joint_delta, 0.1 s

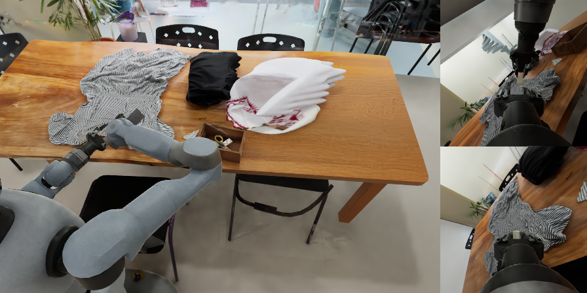R joints 20 61 -67 95 147 23 39, 638 57 131, 70 38 -61, -22 -70 -68, 25. L joints 60 -66 -8 -108 21 19 1, 592 109 127, 96 -25 -14, -28 -68 -67, 41. Camera -118 -487 1035, 60 10 -80, 17 -99 0

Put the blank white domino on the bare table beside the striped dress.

R490515504494497518492488 L500500500500500500500499
